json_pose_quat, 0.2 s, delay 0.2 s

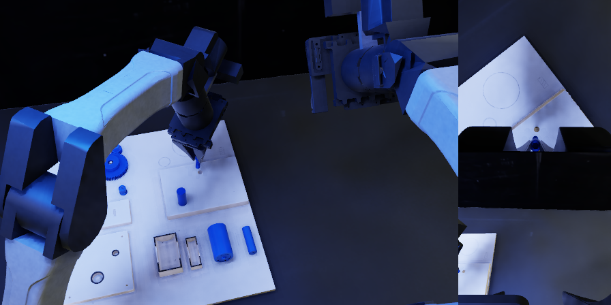R 337 -247 228, 74 2 -68, 2 -100 0, 74. L 392 -27 70, 26 -19 -95, -57 -82 0, 10. Camera -122 5 725, 61 -11 -78, -18 -98 0
{"right": {"position": [0.337, -0.247, 0.228], "rotation": [0.007, -0.915, -0.009, -0.402], "gripper": 0.074}, "left": {"position": [0.392, -0.027, 0.070], "rotation": [0.050, 0.941, -0.297, 0.156], "gripper": 0.010}}

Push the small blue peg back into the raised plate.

{"right": {"rotation": [0.007, -0.916, -0.009, -0.401]}, "left": {"position": [0.391, -0.028, 0.061], "rotation": [0.047, 0.941, -0.300, 0.150], "gripper": 0.000}}
